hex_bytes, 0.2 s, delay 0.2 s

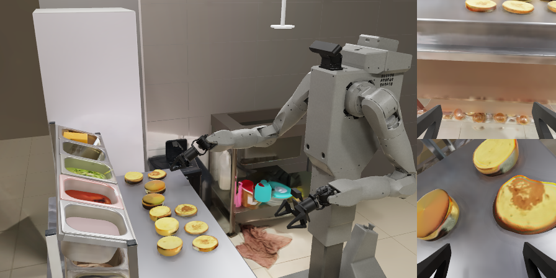R -181 838 1862, -78 54 -33, -10 41 91, 73. L 304 878 1444, -87 35 -34, -37 -2 93, 89. Base. Camera 895, 0 34 94, 100 0 0

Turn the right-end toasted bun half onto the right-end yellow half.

82788B8327F878E6410CD80080080080080080001E800800800
